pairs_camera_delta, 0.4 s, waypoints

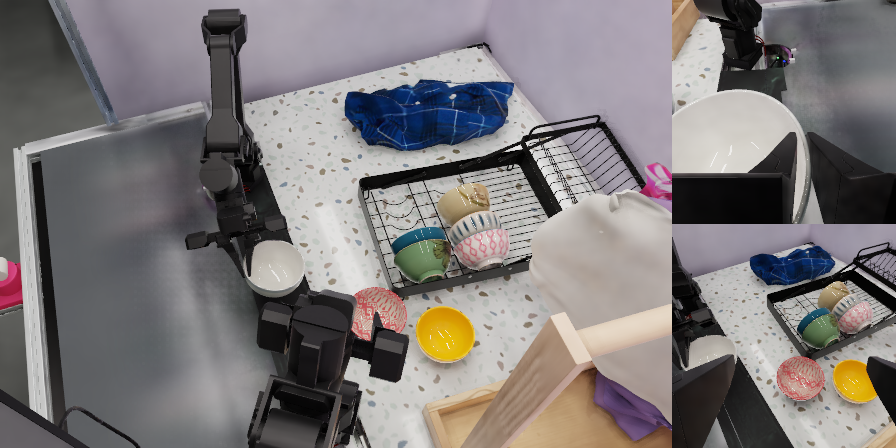R 10 120 774, 23 -40 89, 97 21 -15, 83. L -168 88 1064, 22 98 -2, -97 22 -10, 5. Camera 1065, 0 -56 -83

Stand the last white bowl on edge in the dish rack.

R: position x=+0 y=+0 z=+0 grip=+1 | L: position x=+66 y=-11 z=-18 rotation rx=-5.7 ry=-23.5 rz=-5.9 grip=-5
